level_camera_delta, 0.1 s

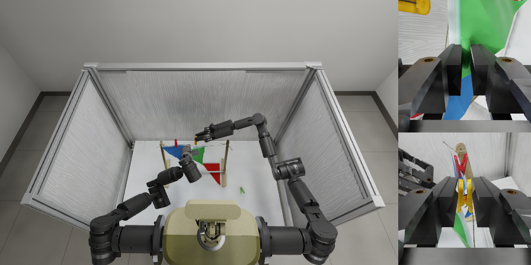R -20 1032 663, -89 46 -2, 10 24 96, 15. L -74 1099 611, -1 81 58, 13 58 -81, 8. Camera 1543, -1 83 56, 100 1 0

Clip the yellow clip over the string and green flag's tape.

R499501501500501500499 L500501505500500500492
